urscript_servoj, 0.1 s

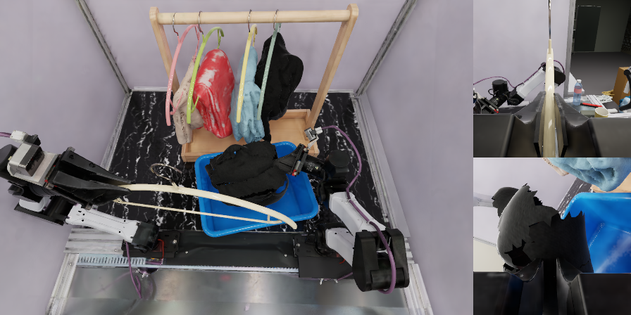R joints 6 58 18 42 -60 58, 218 -116 235, 40 92 2, 52 -21 -83, 10. L joints -102 24 78 -29 -4 0, -11 197 545, -11 -90 43, -99 13 2, 11. Camera -194 -18 972, 50 3 -87, 3 -100 -1
servoj([0.1099, 1.0069, 0.3139, 0.7321, -1.0496, 1.0154]) # right
rq_move(226) # right
servoj([-1.7781, 0.4205, 1.3611, -0.5014, -0.0689, 0.0066]) # left
rq_move(223) # left

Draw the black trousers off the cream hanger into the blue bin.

servoj([0.1570, 1.0266, 0.2733, 0.4429, -0.8786, 0.8972]) # right
rq_move(255) # right
servoj([-1.6520, 0.4474, 1.2492, -0.3111, -0.1924, 0.0790]) # left
rq_move(255) # left
